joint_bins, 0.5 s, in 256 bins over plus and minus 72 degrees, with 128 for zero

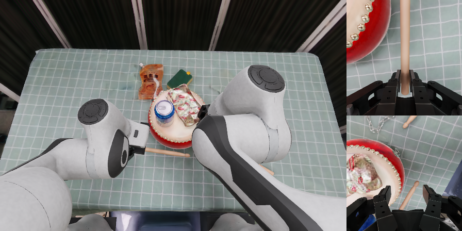R joints 24 -36 -11 -164 8 129 41, 305 -135 215, -5 21 -98, -97 -23 0, 55. L joints 2 -17 -32 -168 -34 152 55, 297 95 102, -2 -12 -99, -99 17 -1, 14. Camera 123 -38 854, 36 -1 -93, 0 -100 1

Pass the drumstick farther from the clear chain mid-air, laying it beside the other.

128 128 128 128 128 128 128 166 122 112 118 131 112 116 97 0
